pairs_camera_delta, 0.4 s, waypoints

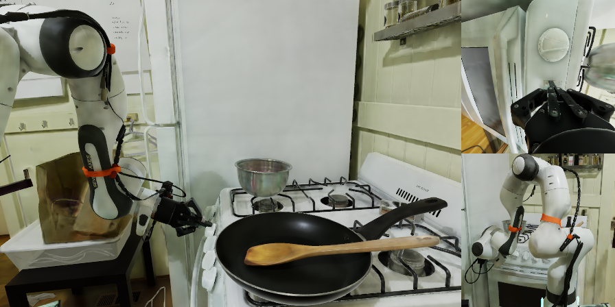R -70 220 864, 93 35 14, 37 -91 -17, 0. Camera 336, -4 -98 -21

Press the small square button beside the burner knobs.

position x=-2 y=-3 z=+0 rotation rx=-0.3 ry=+0.0 rz=-0.5 grip=+1
